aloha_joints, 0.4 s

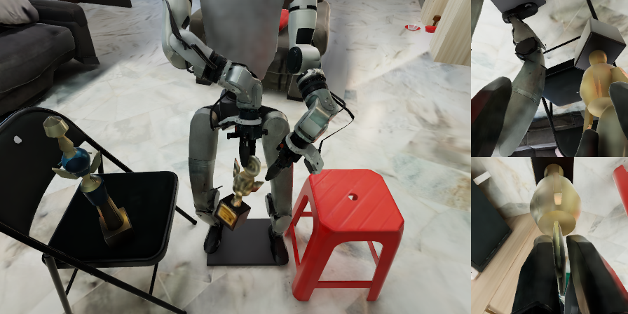R joints -60 -9 91 22 -79 -41 58, 266 17 282, 47 -2 -88, -64 68 -35, 10. L joints -33 3 29 53 -91 48 75, 257 89 252, -10 -42 -90, 89 -45 11, 75. Camera 803 -11 798, -73 -1 -68, 0 100 -1
[-0.580, 0.052, 0.507, 0.919, -1.587, 0.833, 1.312, 1.00, -1.041, -0.151, 1.583, 0.386, -1.378, -0.719, 1.005, 0.13]

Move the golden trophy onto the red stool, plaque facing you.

[-0.665, 0.048, 0.526, 0.818, -1.875, 0.993, 1.536, 1.00, -1.041, -0.151, 1.583, 0.386, -1.378, -0.719, 1.005, 0.00]
